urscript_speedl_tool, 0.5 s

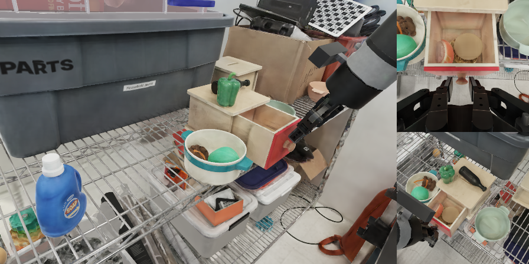R 235 248 452, -30 91 29, 70 0 72, 26. Camera 346, 5 51 86, 100 -9 0

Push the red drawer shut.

speedl(in_tool([0.013, -0.001, 0.007, 0.00, 0.00, 0.00]), a=5)
rq_move(176)
